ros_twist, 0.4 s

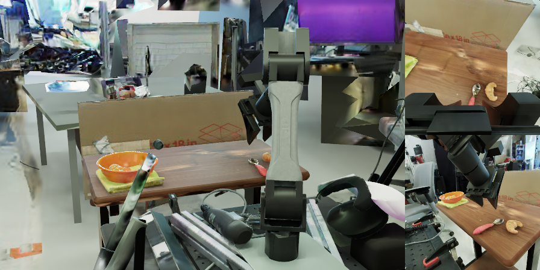R 497 -150 88, 65 18 -74, 29 -96 2, 52. Camera -768 369 501, 92 -26 -28, -27 -96 0

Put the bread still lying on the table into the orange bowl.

twist: {linear: {x: 0.005, y: -0.076, z: -0.015}, angular: {x: -0.01, y: 0.02, z: -0.02}}
gripper: {position: 0.053}
